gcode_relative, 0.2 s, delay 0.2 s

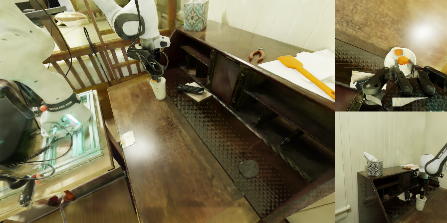R 438 -23 123, 0 -2 -100, -37 93 -1, 31. Camera 238 -633 526, 25 65 -72, 89 -45 -8

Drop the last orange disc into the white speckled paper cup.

G91 G1 X0.0 Y0.0 Z0.0 A0.2 B-0.1 C0.2 S42.9
